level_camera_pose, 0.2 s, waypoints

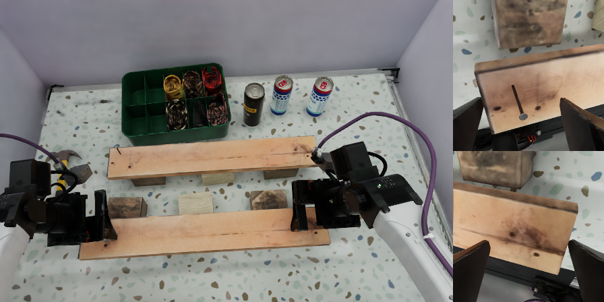R 184 740 212, -30 93 22, 95 28 13, 85. L -296 741 184, 26 93 25, 96 -28 3, 83. Camera 872, -1 88 47, 100 1 0
R546685303470593522595528513085 L426685296526593525596472503083

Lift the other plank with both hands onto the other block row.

R541685315465591523593532517084 L424685309529591529595469501081
